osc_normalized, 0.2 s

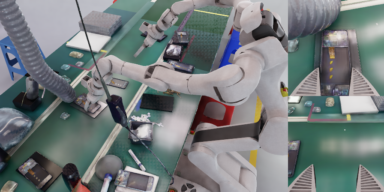R 617 -356 140, 57 -1 -82, -2 -100 0, 99. L 724 108 25, 40 -9 -91, -21 -98 0, 73. Camera 88 835 1020, 27 -65 -71, -92 -38 0

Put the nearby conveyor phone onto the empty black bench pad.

[0.000, 0.000, 0.000, 0.000, 0.000, 0.000, -0.66, -0.017, 0.003, 0.027, -0.001, 0.000, -0.014, -0.07]
